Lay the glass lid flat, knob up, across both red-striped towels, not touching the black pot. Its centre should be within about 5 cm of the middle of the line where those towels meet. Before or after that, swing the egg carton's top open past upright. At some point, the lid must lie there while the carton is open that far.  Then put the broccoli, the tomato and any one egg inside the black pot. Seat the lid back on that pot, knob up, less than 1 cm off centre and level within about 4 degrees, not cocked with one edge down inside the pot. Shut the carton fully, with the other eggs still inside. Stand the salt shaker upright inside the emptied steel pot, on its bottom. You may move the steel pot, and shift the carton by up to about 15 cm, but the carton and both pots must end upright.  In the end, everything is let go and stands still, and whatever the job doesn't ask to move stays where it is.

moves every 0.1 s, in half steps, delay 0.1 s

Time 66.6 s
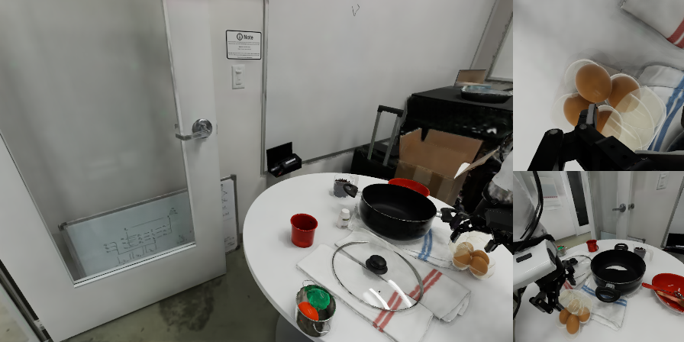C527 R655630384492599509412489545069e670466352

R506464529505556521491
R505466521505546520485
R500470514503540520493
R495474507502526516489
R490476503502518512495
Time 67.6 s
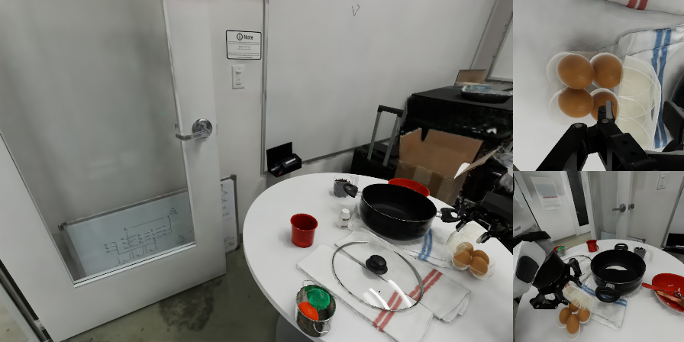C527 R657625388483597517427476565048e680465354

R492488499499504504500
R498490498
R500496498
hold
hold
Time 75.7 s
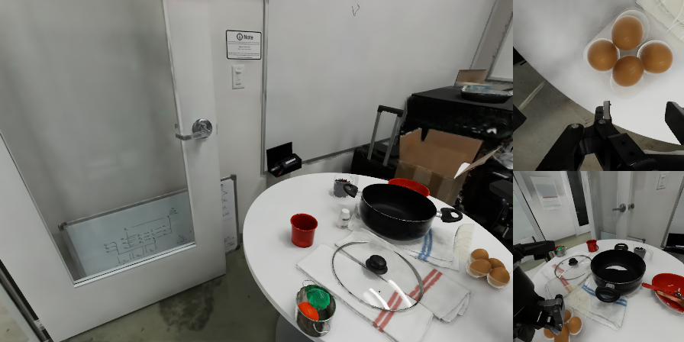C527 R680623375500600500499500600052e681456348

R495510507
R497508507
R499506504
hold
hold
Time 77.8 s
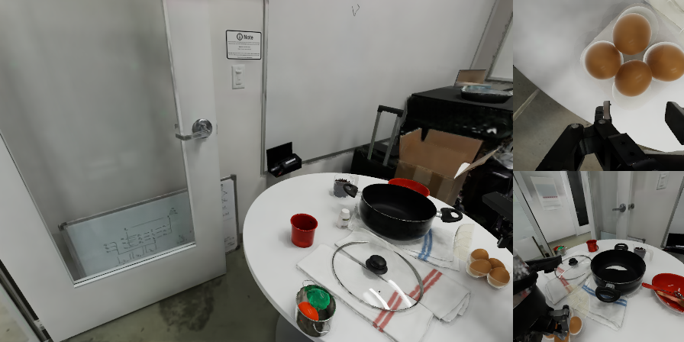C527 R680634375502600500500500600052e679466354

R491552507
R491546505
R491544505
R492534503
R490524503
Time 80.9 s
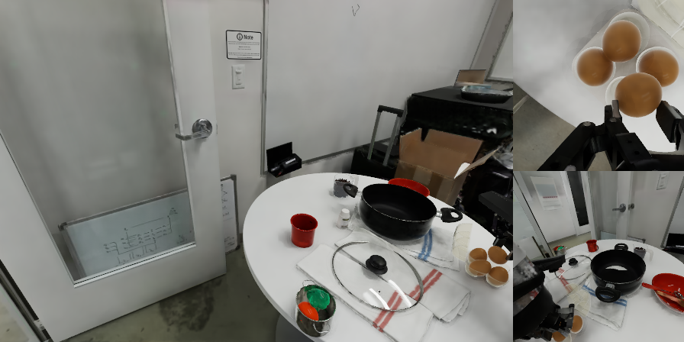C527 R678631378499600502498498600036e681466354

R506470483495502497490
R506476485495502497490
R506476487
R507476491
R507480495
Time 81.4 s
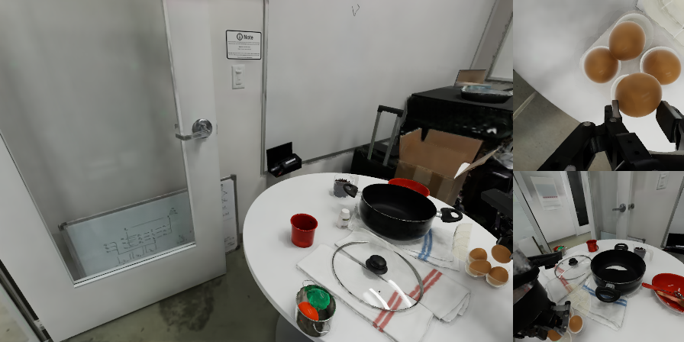C527 R678629376500600500498500600036e681462352

R506488497
R504496499
hold
R500506502
R500506502
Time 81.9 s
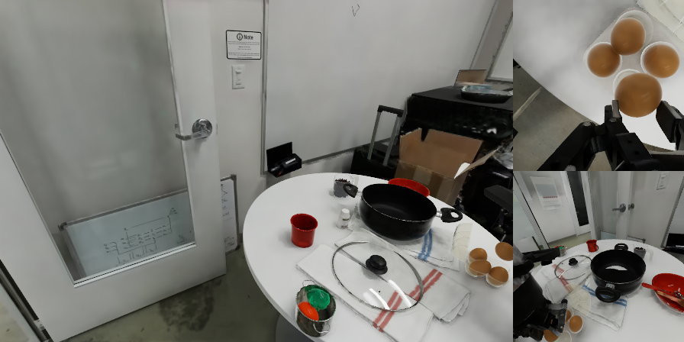C527 R679627375500600500499500600036e680460350

R498506502
R498506502
R498506502
R500506502
R500506502
R500506502
R498506502
R499504504
R499502504
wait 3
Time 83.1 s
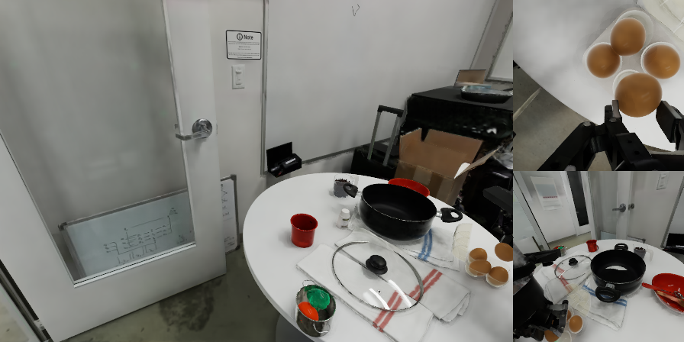C527 R679628376500600500499500600036e679458349

hold
R500474500500496500490
R498446502500494500490
R487400510500486500490
R478360513498478500490
R446344532498472502490
R420344546498470502490
R394382564500470502490
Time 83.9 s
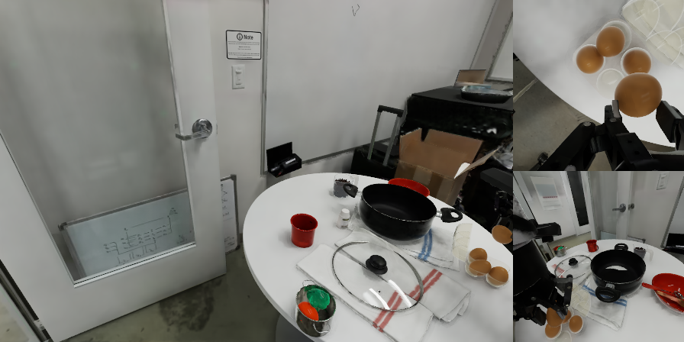C527 R670608385500600501487499599036e674448338

R382422578498470500490
R380464590498474498490
R383490600497476496490
R388506609497478494490
R389516615497478494490
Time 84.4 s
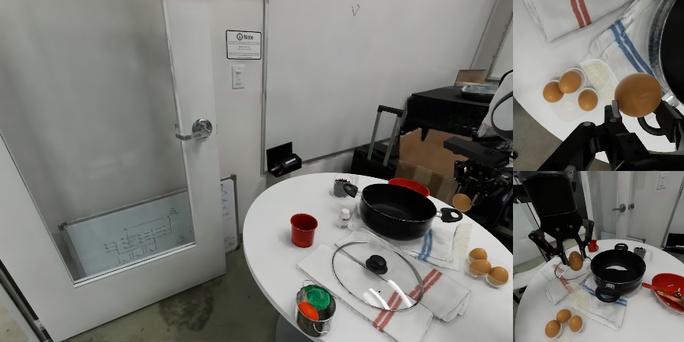C527 R644598401497600501470499596036e665446332

R388528619499478494490
R386536621499476492490
R397572610499474492490
R408606602499472494490
R435644580499472494490
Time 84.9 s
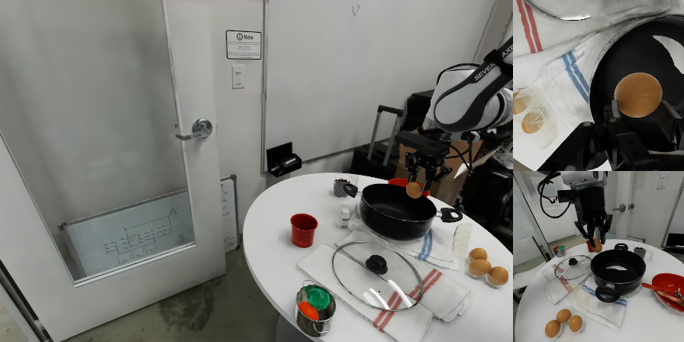C527 R621605419498600501457498590036e656462340

R456668563499470494490
R480666545499472494490
R491650536500476498490
R497620533502482500490
R500594530502486502490
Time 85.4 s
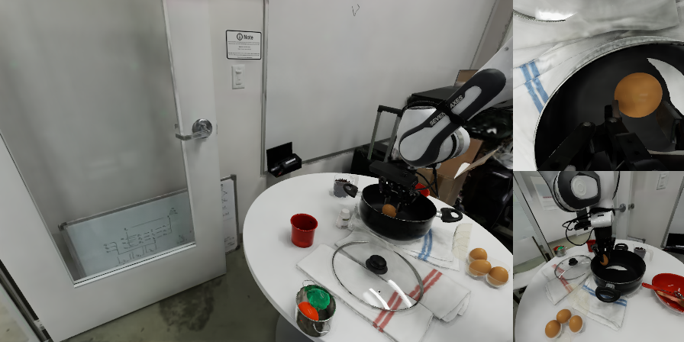C527 R617632422501600498446502584036e649483349

R502568528502490502490
R501554524502492502490
R503534520504494501490
R505520518504494501490
R506510513502494502490
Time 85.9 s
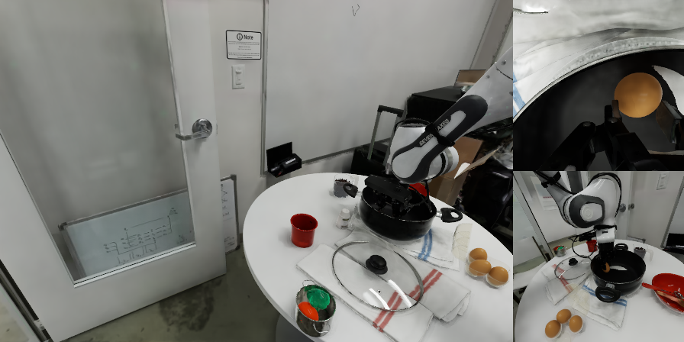C527 R616640424501600499444501583036e649492352

R506504511502494502490
R508504511502494502521
R507504509502496502521
R507504507502496502522
R507504505500498500516
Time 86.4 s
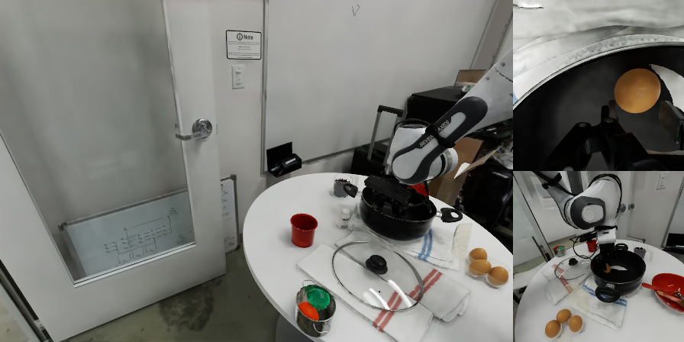C527 R617640426500600500442500582054e650492352

R502504502500498500507
hold
hold
hold
hold
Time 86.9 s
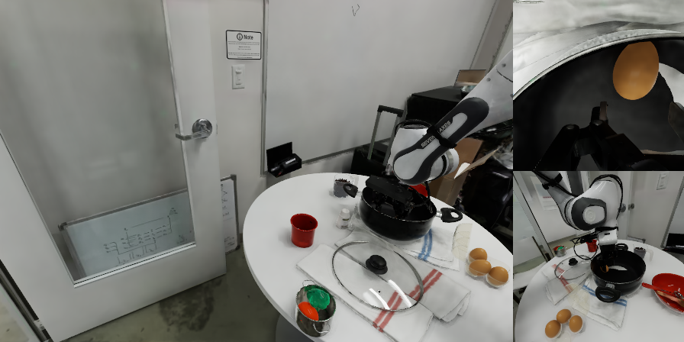C527 R617641426500600500442500581058e651492353

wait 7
R502472500
R502446500
R497400492
R495360480
R475346439497498496500
R457348399493496495500
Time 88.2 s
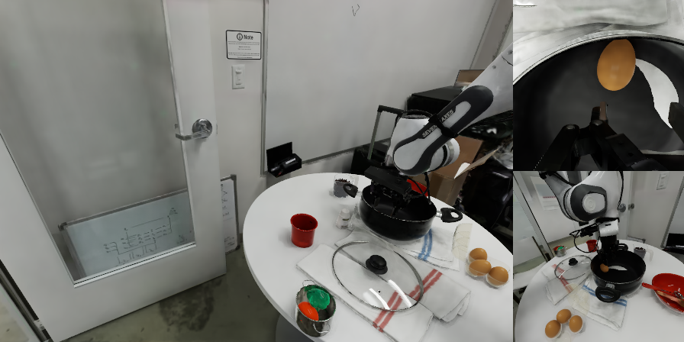C527 R613628428498600503441496581058e650484350

R437386359493498495491
R426424337493500495491
R423458327495500495489
R424476333497502494500
R423482343499502496492
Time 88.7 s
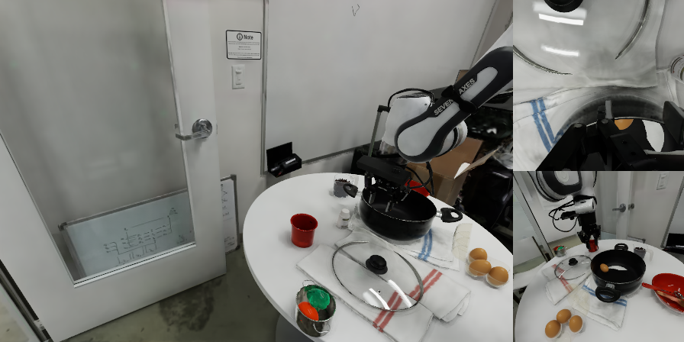C527 R592615400499600500437499578044e642469336

R422484352499502496495
R421482358500502498491
R420480362502502498495
R418480364502504500492
R416480365502504500500
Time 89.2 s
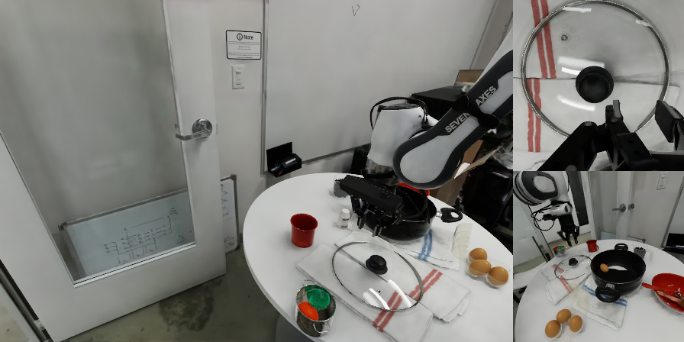C527 R574616376500600499435500576034e633467324

R416480367502504500492
R416482367502502498500
R413482371502502498491
R409484374500502498495
R415492385500502498492
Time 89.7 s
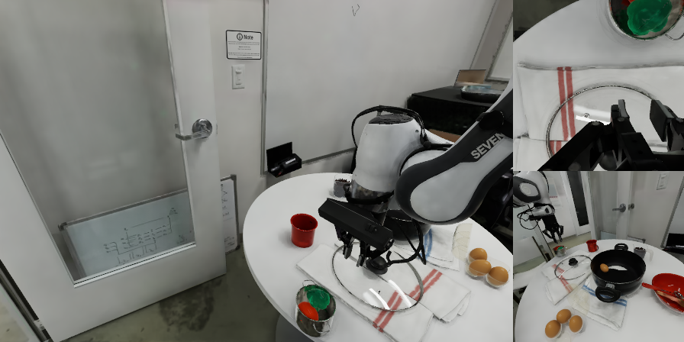C527 R552614346498600500433499575020e625467310

R420502396
R441516424499504494500
R458526447499504494500
R479522479499506494500
R493514497499506494500
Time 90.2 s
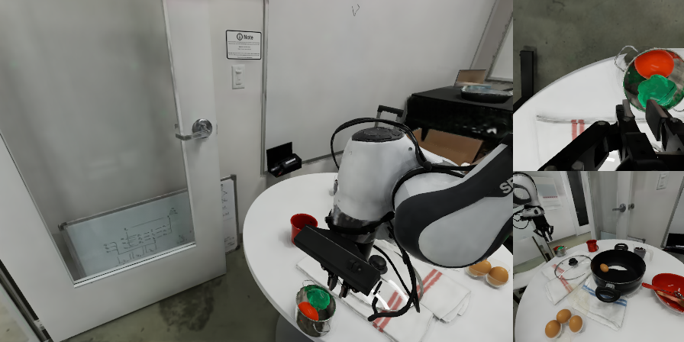C527 R542616331498600500432499574017e621470302

R503506506499506496500
R505498505499506496500
R505496503499506496500
R504496499499506496500
R506496499
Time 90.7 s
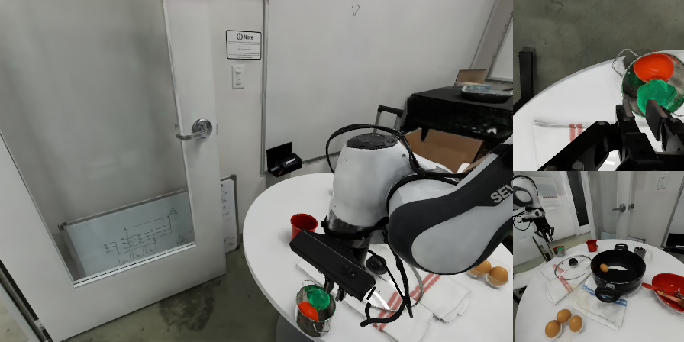C527 R542617333499600500434499575017e620472302

R504498497
R504498497
R502498498
hold
hold
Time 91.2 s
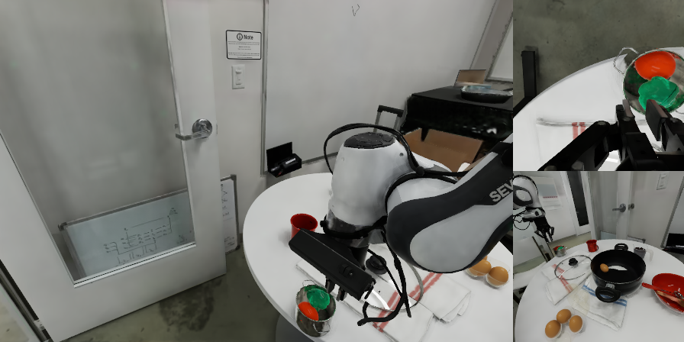C527 R542617332500600501435500576017e620473302

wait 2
R501522496
R501544494
R503570493
R499590494
R492590497
R486582498
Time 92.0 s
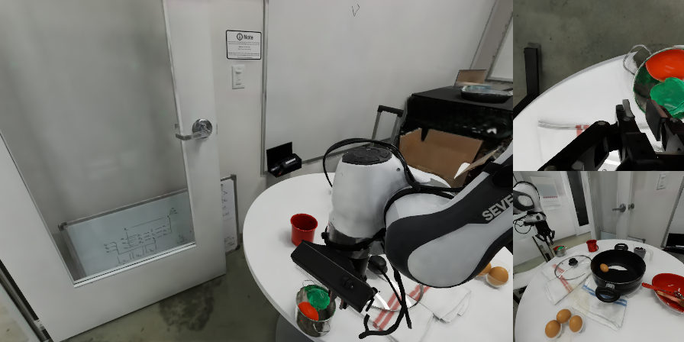C527 R545627332503600500434502576017e618478302

R482568499499500506500
R480556499499500506500
R478548499499500508500
R479544497499500508500
R483536496499500508500
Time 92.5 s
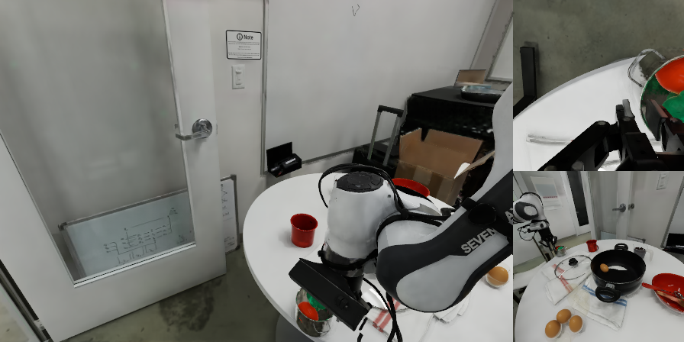C527 R544635332503600501434502575017e616485302

R485528496499500506500
R485520496497500507500
R485512496497500507500
R487510496497500507500
R489510495497500507500
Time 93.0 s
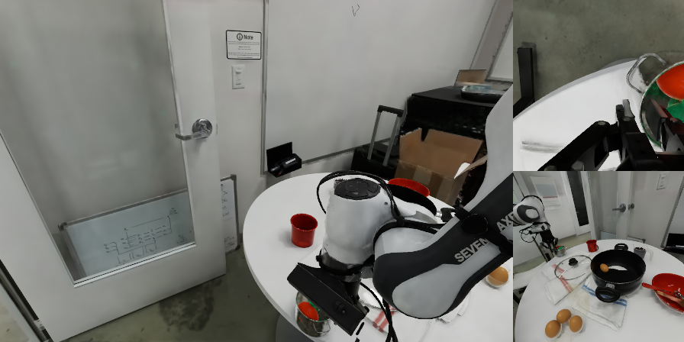C527 R543637332503600501434501575017e615488303

R491510495499500506483
R494508499499500504483
R498504500498500502485
R498500502498500502494
hold
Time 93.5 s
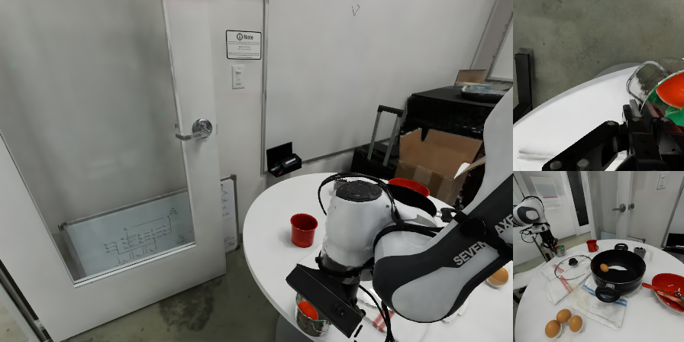C527 R542638332500600500435500576004e615489303

hold
R504502497
R504502497
R504502497
R504502497
R504502497
R504490497
R504478497
R504460497
R504442497
R504442497
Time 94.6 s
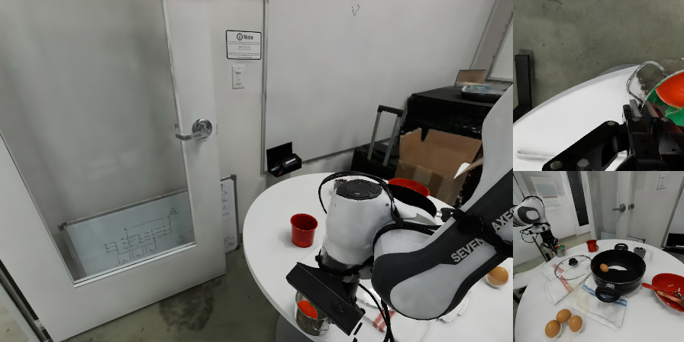C527 R542637332500600500435500576004e615488304

R504446497
R508456497
R510466497
R510472497
R506480497
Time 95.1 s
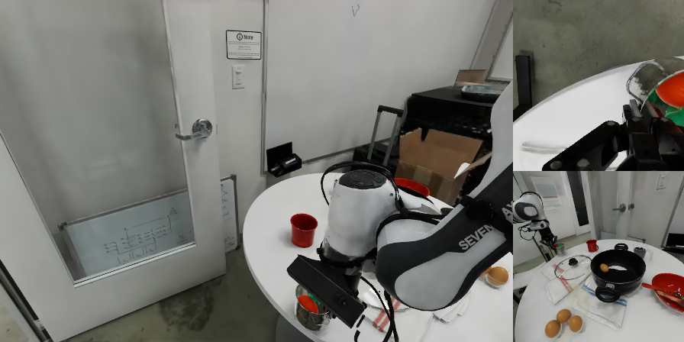C527 R542632332499600500435500576004e616484303

R504490497
hold
R501502504
R499506506
R499504506
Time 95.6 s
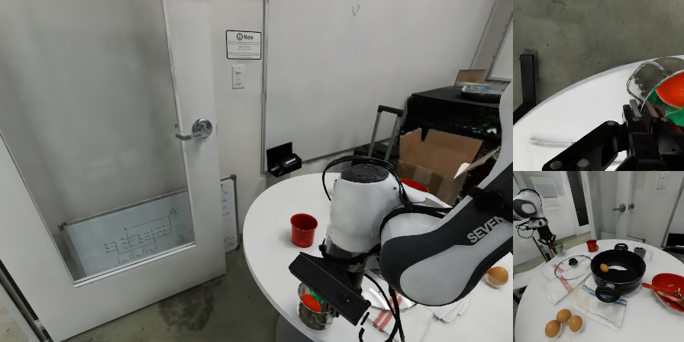C527 R543630331500600499435501576004e617482303

R497504507
R496504503
R496504503
R496504501
R496504501
R496504501
R513496520
R532486538
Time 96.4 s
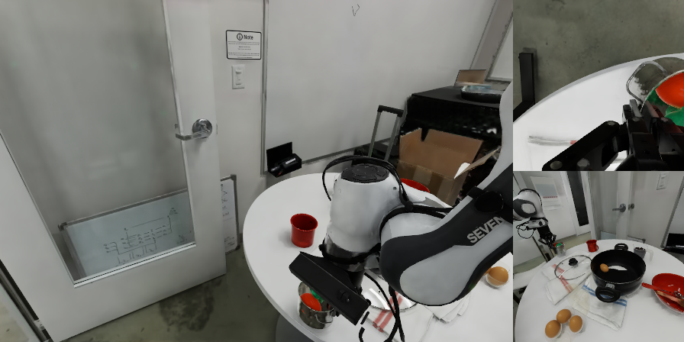C527 R543630332500600500435500576004e617482303

R538512541
R538536537
R525546521
R511550508
R498538500499498506496
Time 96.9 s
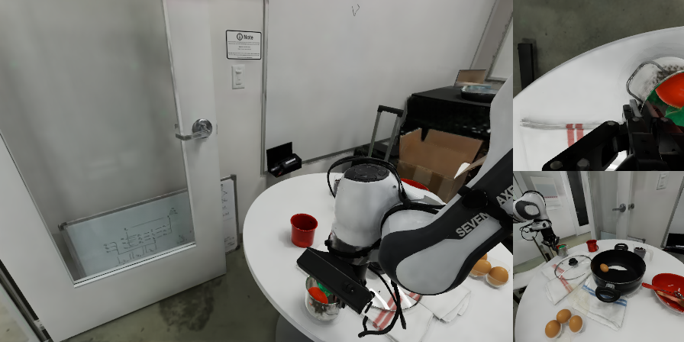C527 R550636338503600501435502576004e617484305

R490524497499498506496
R484510498499498506496
R481504497499498506496
R483504496499498506514
R485504496499498506512
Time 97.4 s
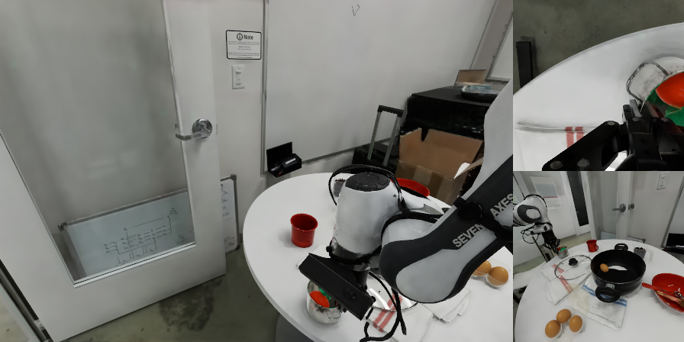C527 R550637338502600501435501576008e616486306

R488504498499498506512
R494506499
R500506500
R502506502
hold
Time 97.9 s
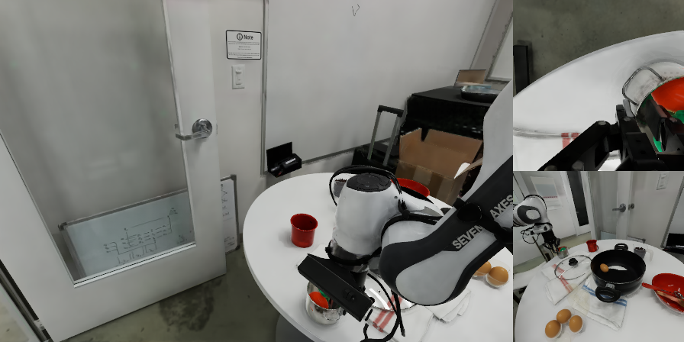C527 R549638338500600500434500575016e616486306

hold
hold
hold
hold
hold
hold
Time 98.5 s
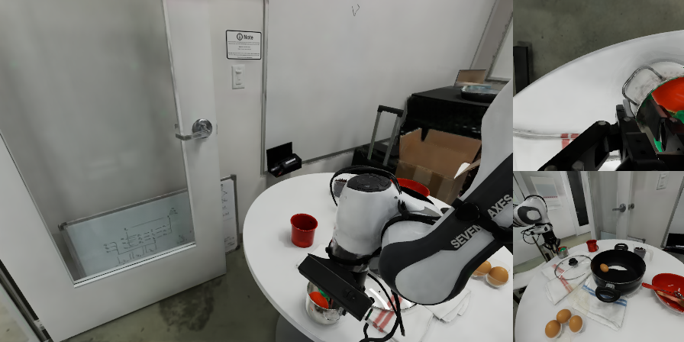C527 R549638338500600500434500575016e617486307

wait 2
R500474500
R500450500
R500414500500496498500
R504382501500492498500
R501380522499480496525
R498388543499470494525
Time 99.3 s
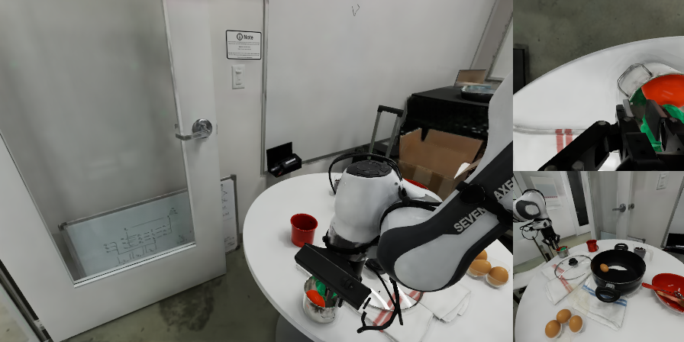C527 R544627339497600500431498573018e618481307

R499424553499470492539
R502458556501474492531
R506486540501484492522
R509498519501490492513
R507504505501494492505
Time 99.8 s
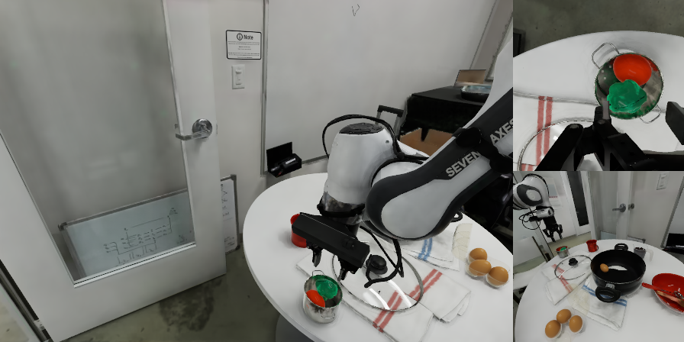C527 R542617348497600499423498564058e621475310

R506504499501494494500
R506504499501496494500
R507502503501496494500
R507500503501498494500
R503500504
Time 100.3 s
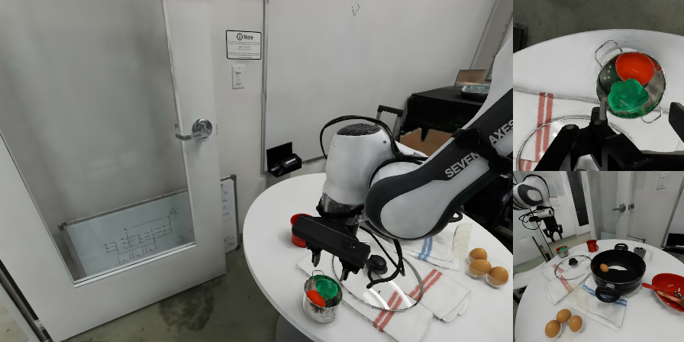C527 R543618347500600499421500561058e621476310

hold
hold
hold
hold
hold
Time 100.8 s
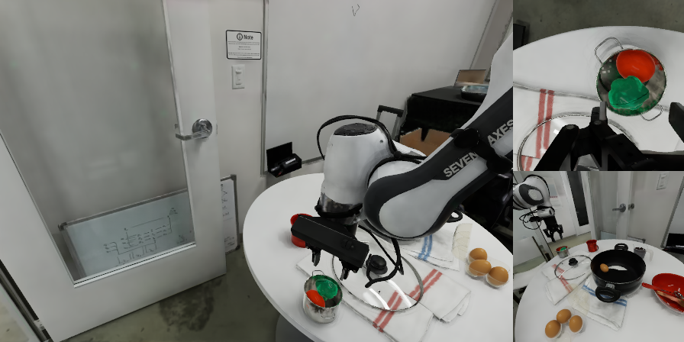C527 R543618348501600500421501562058e621476310

hold
hold
R503524506500524502500
R503548510500550502500
R502568512500546502500
R496582513502532502500
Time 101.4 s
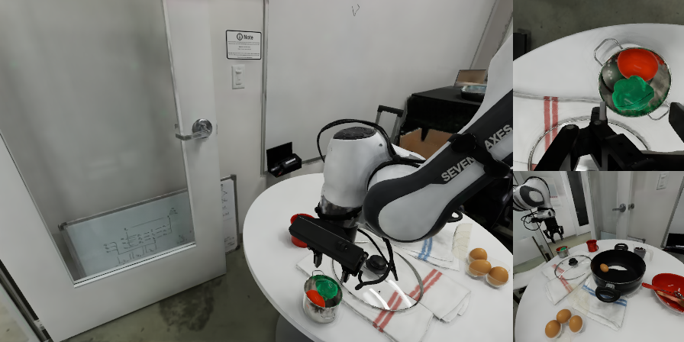C527 R544622348502600499432502574058e620479311

R490574512503518504500
R485564510503510506500
R483548508503506506500
R485536508503504508500
R485530508503504508500
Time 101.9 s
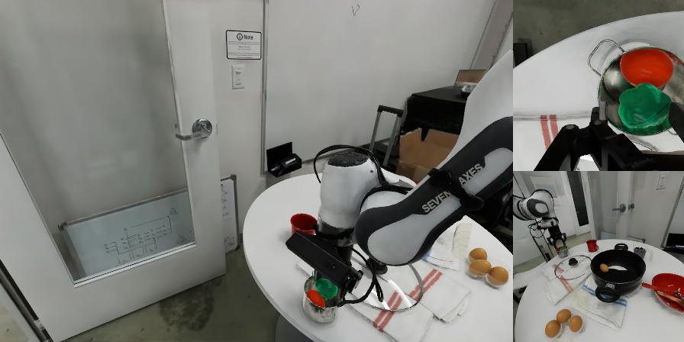C527 R545633348503600499437503578058e618488311

R487528508503504506500
R491522505503502506500
R491516505503502506500
R493510505
R493506505
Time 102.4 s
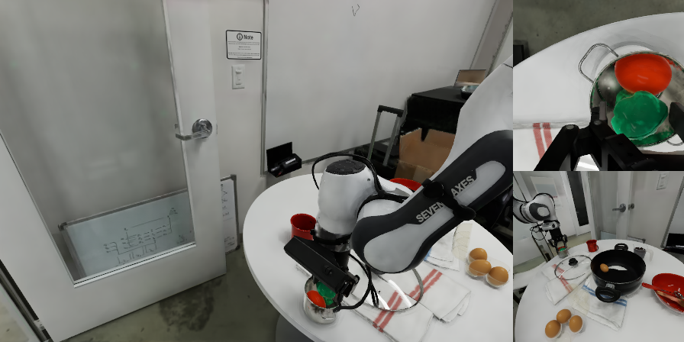C527 R544636348502600499437502578058e617491312

R495504505
R495504505
R497504505503500504460
R498502502502498502460
R500502500500498500460
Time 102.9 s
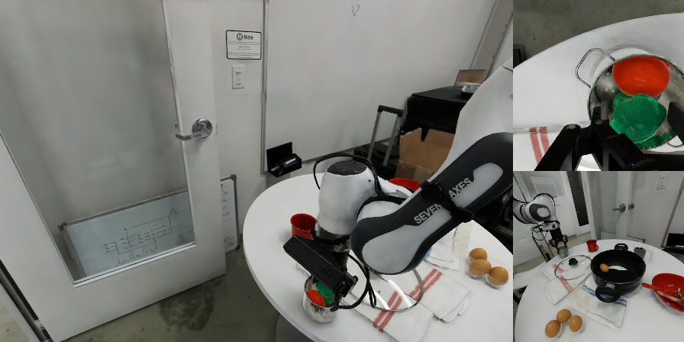C527 R543637349500600500439500579051e617491311

R502502498500498500460
R502500498500498500460
R502500498500500500460
hold
hold
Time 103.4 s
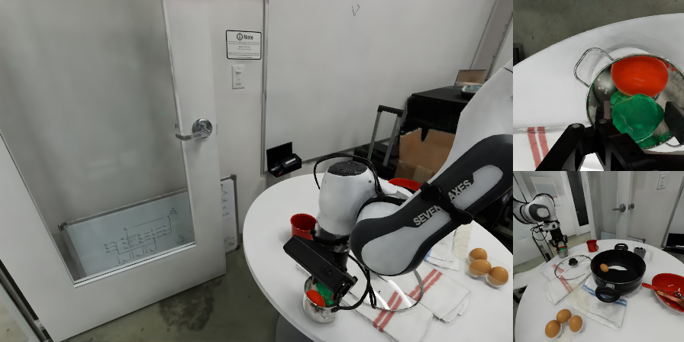C527 R543636349500600501438500579051e617490310

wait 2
R504488497
R504476497
R506460497
R507446495
R508428497
R510416497
R514406496
R518400495
R519422493
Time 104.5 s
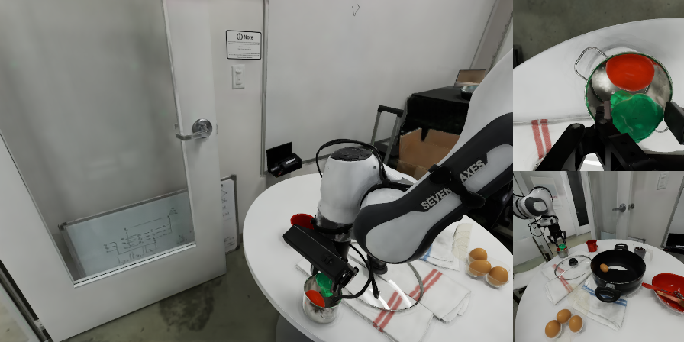C527 R541625350498600502438497579051e618484309

R521444493495500495490
R523464491495500495490
R521476493497500494490
R519480493497500494490
R516480496
